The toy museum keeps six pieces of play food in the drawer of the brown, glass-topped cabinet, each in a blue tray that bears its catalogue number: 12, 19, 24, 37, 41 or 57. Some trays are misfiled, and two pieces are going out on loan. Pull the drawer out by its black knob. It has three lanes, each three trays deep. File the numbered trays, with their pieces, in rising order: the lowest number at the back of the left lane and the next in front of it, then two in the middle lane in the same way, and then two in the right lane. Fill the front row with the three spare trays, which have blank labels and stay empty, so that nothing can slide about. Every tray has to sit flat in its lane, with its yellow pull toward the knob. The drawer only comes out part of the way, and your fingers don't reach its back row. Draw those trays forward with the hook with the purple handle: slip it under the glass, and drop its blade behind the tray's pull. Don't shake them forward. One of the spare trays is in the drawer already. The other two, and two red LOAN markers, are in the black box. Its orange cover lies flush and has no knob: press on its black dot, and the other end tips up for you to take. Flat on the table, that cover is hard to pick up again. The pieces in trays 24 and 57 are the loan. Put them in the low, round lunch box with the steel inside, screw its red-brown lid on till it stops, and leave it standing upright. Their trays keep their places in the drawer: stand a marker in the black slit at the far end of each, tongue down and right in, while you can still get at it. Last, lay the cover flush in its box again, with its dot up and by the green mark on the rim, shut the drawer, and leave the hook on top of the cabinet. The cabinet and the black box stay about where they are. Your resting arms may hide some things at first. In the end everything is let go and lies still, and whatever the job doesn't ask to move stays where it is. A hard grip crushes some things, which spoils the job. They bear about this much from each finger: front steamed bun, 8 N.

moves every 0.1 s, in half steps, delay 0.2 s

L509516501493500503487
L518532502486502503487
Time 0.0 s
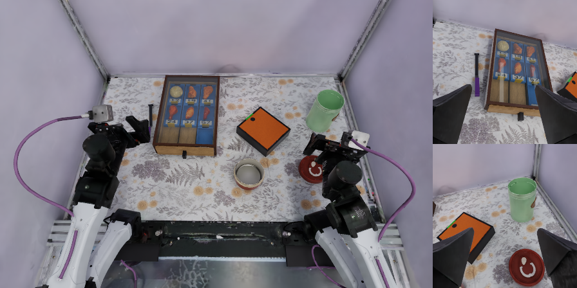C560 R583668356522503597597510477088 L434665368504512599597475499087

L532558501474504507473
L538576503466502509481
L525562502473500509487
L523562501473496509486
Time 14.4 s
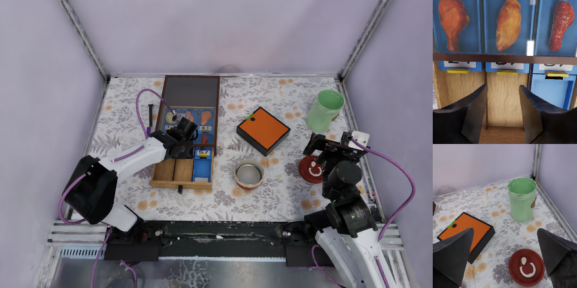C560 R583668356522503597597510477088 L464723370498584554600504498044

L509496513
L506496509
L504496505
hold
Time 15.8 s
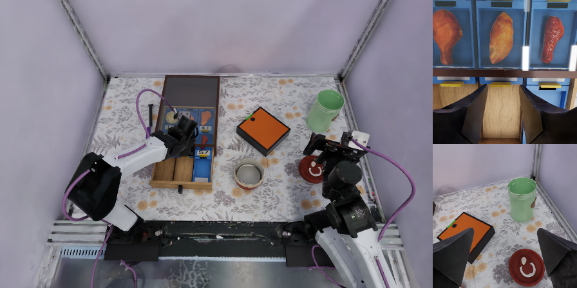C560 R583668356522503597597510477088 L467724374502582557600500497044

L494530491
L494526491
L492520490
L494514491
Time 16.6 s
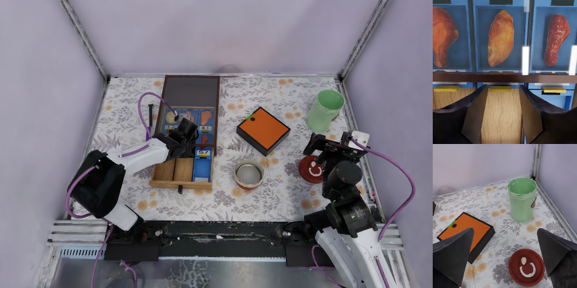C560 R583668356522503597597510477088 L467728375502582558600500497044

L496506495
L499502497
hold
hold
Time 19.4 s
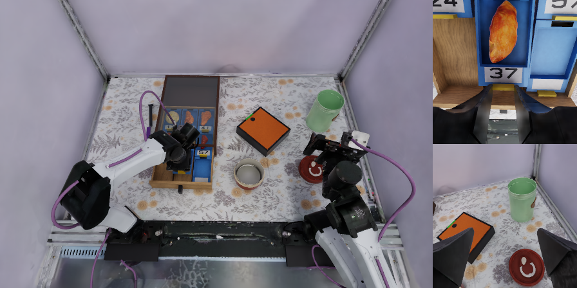C560 R583668356522503597597510477088 L465720353498595531600503497030

L495410447527500495490
L468424454534492495490
L435444461534480498490
L431476475521478504490
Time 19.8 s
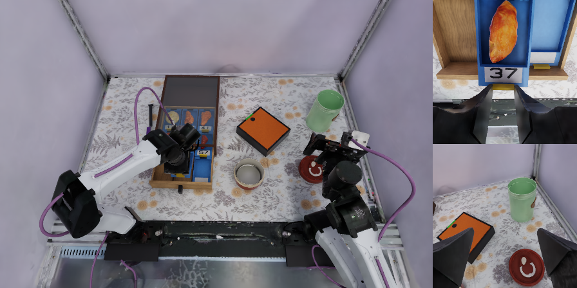C560 R583668356522503597597510477088 L466710345501594533600501495030

L416496480514472509490
L410502488509468508490
L402506490507466507490
L392500498510462506490
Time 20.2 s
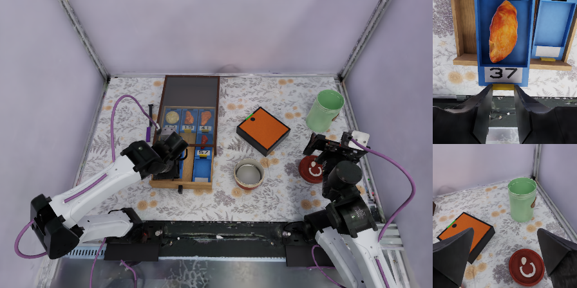C560 R583668356522503597597510477088 L458704341499590544600500504030

L396498508513460506490
L416502509510468506490
L419510515509470508490
L420516523510470511490
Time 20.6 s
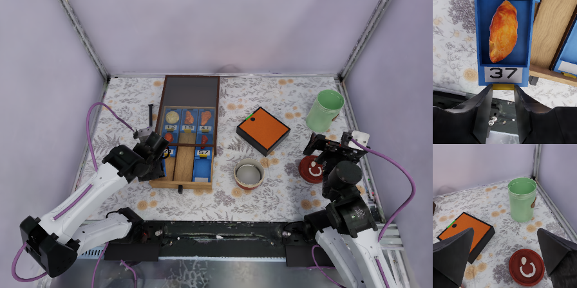C560 R583668356522503597597510477088 L444704342489588546597499525030

L427518525509474508490
L436528538512478507490
L449538548516484505490
L448550557517482506490
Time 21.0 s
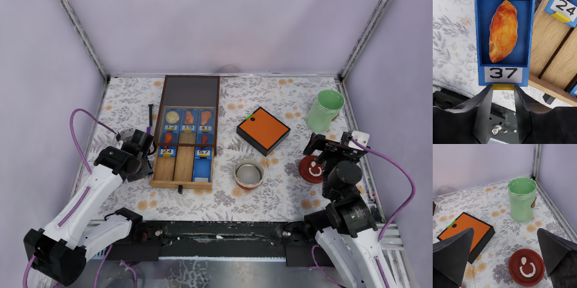C560 R583668356522503597597510477088 L432708343477587543590503543030

L465536549516490505490
L470538555516492505490
L470542559518492505490
L465554559516490505490
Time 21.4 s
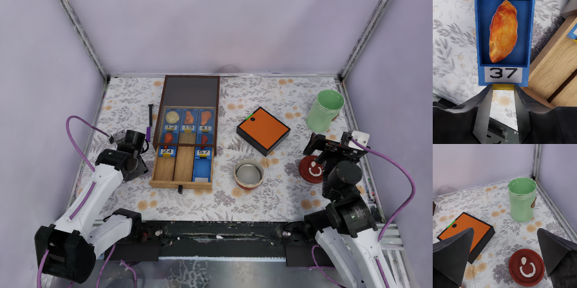C560 R583668356522503597597510477088 L425715347471586541586504552030

L474540545514494504490
L486530541517498503490
L492526535517500503490
L490532527514500504490
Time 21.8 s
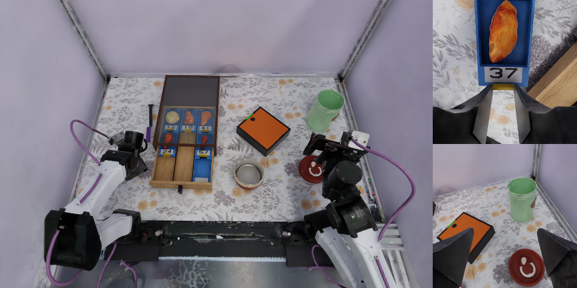C560 R583668356522503597597510477088 L421724352468586540583504556030

L489532521511500505490
L489518521512500503490
L492512521512500503490
L493510519512500503490
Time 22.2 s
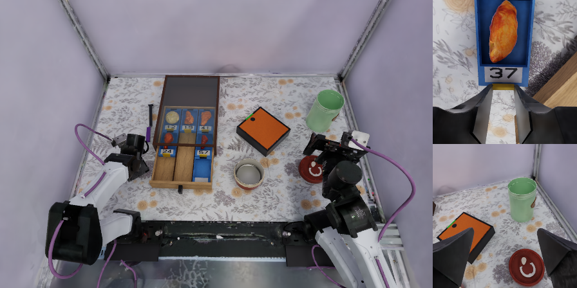C560 R583668356522503597597510477088 L421730353468585542582503557030

L493514515510500504490
L493516512508500505490
L493514512510500504490
L493512512510500504490
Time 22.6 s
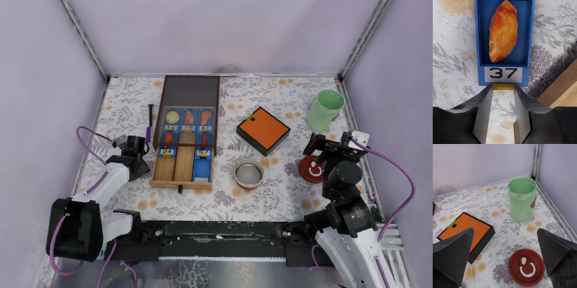C560 R583668356522503597597510477088 L421733354468585543582502557030

L494506513510500504490
L495504508507502504490
L494502506505502503490
L495500504
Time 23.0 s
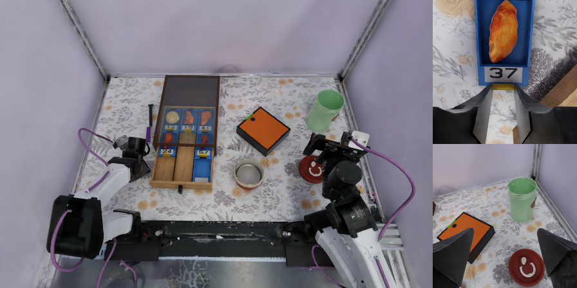C560 R583668356522503597597510477088 L420734355468584544582502557030

L495500504
L495500504
L495502504
L494502501
L494502501503500502515
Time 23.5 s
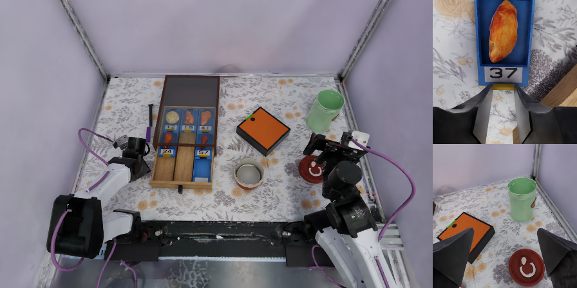C560 R583668356522503597597510477088 L420734355468583545583502556030

L494502501503498502515
L494502501503498502515
L496498502
L497498501
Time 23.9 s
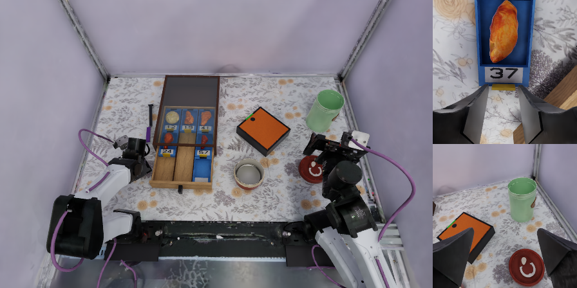C560 R583668356522503597597510477088 L420735356468583546583501556042

hold
hold
hold
hold
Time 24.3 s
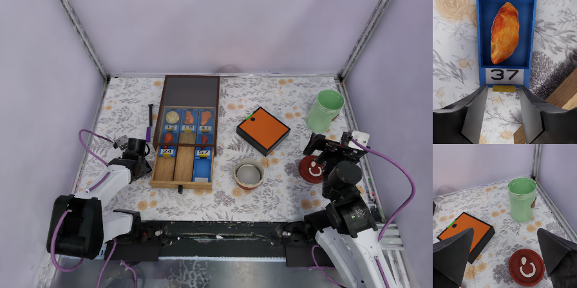C560 R583668356522503597597510477088 L420735356467582546582502557043

hold
hold
hold
hold
hold
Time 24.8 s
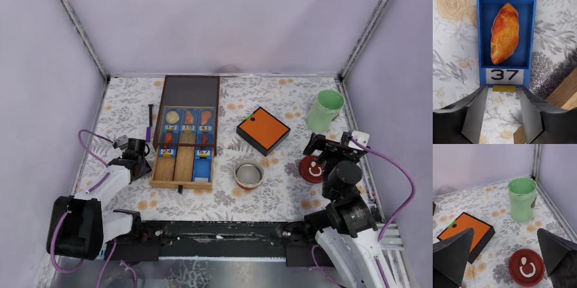C560 R583668356522503597597510477088 L420735356467582547582501557043

L500482500
L500464500
L501434524499506497500
L504408554500512496500
L506414580500518493495
L513442584495526490495
L518472580490532489500
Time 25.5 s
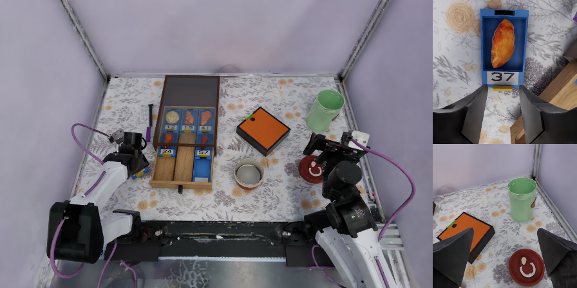C560 R583668356522503597597510477088 L419725361467580549582499557043

L520486555490528489500
L522482566496532488500
L525480577498536485500
L524480593499538483500
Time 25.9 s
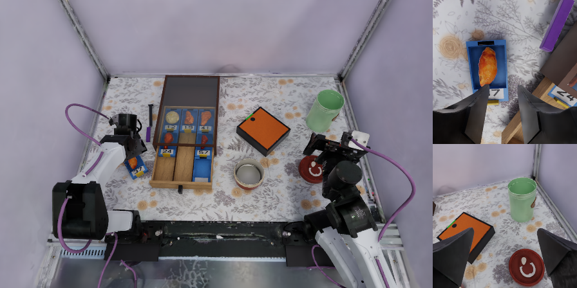C560 R583668356522503597597510477088 L419721371473583549587499549039

L528482603500544481500
L531484600503546481500
L531484593506544480500
L528486568505534484500
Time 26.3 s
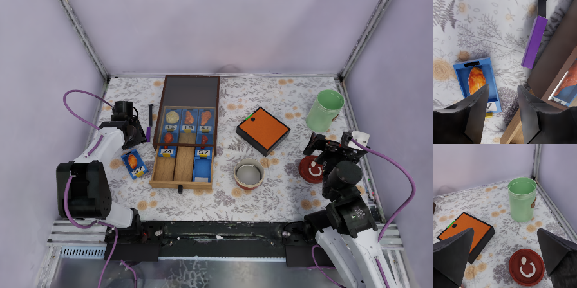C560 R583668356522503597597510477088 L420720383484586549592495538039

L529490556505534484500
L528492553505534484500
L525496554506534483500
L523498550505532484500
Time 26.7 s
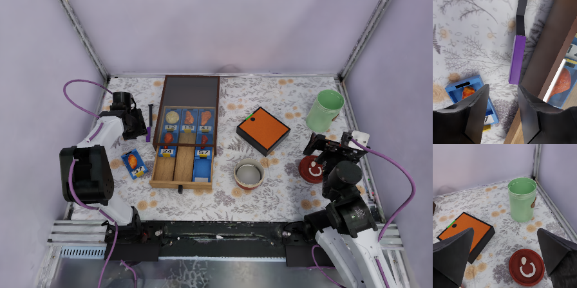C560 R583668356522503597597510477088 L421720391496587549596490525039

L523494538506526487500
L524492537507524488500
L524492534506524487500
L522498533507526485500
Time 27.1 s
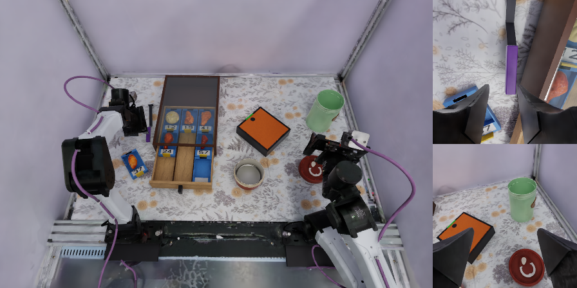C560 R583668356522503597597510477088 L422722395504588548598487516039

L521500534505526484500
L521502530505526484500
L521494530507522488500
L520488524508516491500
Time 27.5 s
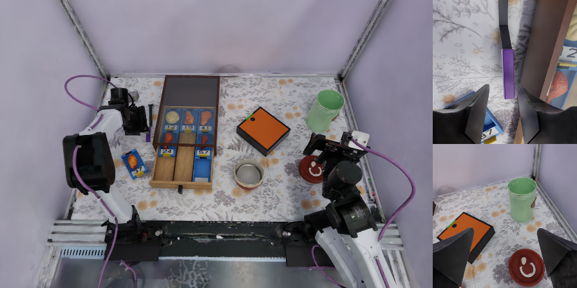C560 R583668356522503597597510477088 L423724396511588547598483509039

L518484523508512491500
L518484523508510491500
L518484523508510491500
L516484524508510491500
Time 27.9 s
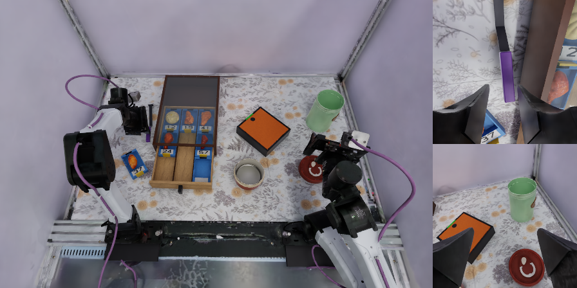C560 R583668356522503597597510477088 L423725397513588546598482506039

L515486521507508493500
L510492514505506496500
L506498506
hold
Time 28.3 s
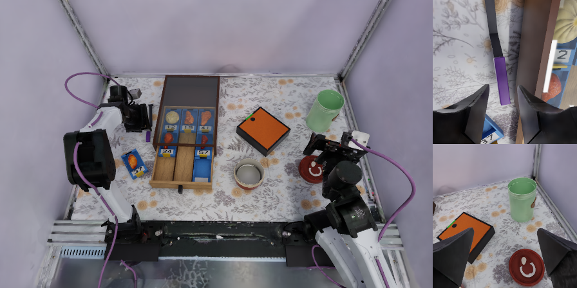C560 R583668356522503597597510477088 L425723399517586548598479502039

hold
hold
hold
hold
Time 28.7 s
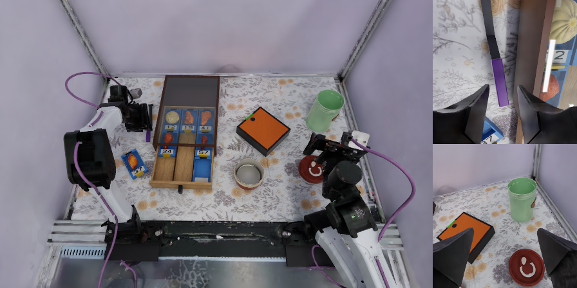C560 R583668356522503597597510477088 L426723400519586548598478500039

L498514506
L496530510500498504500
L496544510
L495546504
L495544497
L496540491
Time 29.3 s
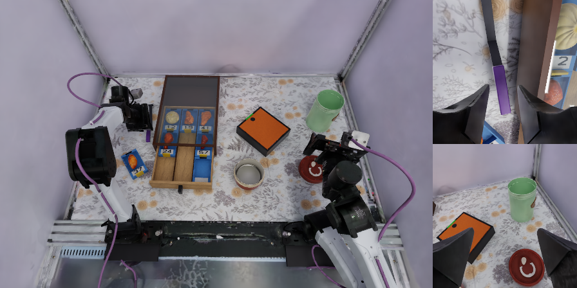C560 R583668356522503597597510477088 L425726402519585549598478500039

L495542485495496504500
L496540483493496503500
L497540482493496503500
L498540480493496503500
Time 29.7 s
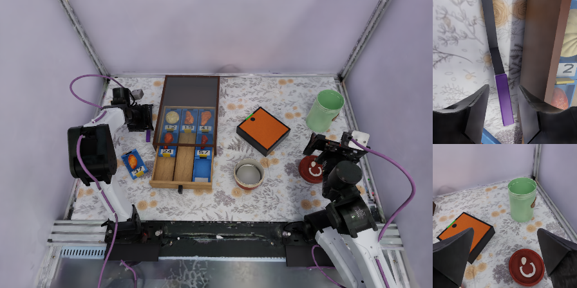C560 R583668356522503597597510477088 L425729404519584551598479500039

L497542479493496503500
L497538479493496503500
L497532479493496503500
L498524480493496503500
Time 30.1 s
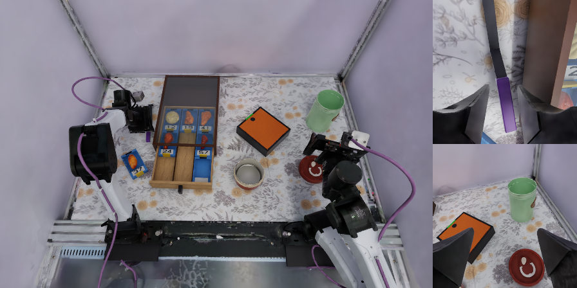C560 R583668356522503597597510477088 L425732404519584551598479500039

L497522479493496503500
L497522479493496503500
L498522477492496502500
L498518480492496502500
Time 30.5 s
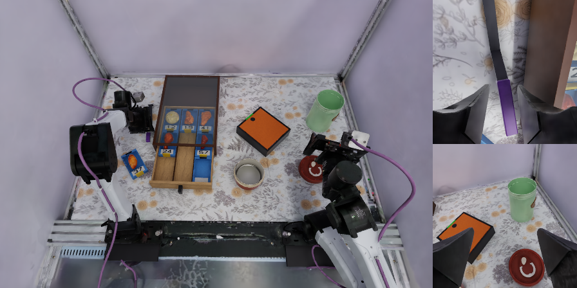C560 R583668356522503597597510477088 L425733404518584551598479500039

L499510490
L500506493
L502504494
L503504495
